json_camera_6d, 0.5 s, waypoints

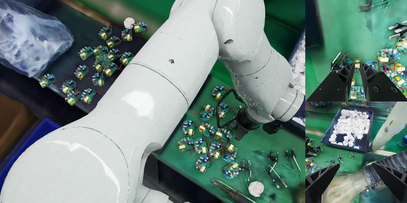R 555 204 540, 18 -17 97, 94 31 -12, 89. L 291 88 805, 0 37 93, -55 77 -31, 19. Camera 805, 0 -37 -93
{"right": {"position": [0.555, 0.204, 0.540], "rotation": [0.280, -0.935, -0.219, 0.944, 0.309, -0.115], "gripper": 0.089}, "left": {"position": [0.291, 0.088, 0.805], "rotation": [0.835, 0.511, -0.205, -0.551, 0.775, -0.310], "gripper": 0.019}}

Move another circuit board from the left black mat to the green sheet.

{"right": {"position": [0.555, 0.204, 0.540], "rotation": [0.280, -0.935, -0.219, 0.944, 0.309, -0.115], "gripper": 0.089}, "left": {"position": [0.291, 0.091, 0.810], "rotation": [0.835, 0.511, -0.204, -0.551, 0.774, -0.312], "gripper": 0.031}}
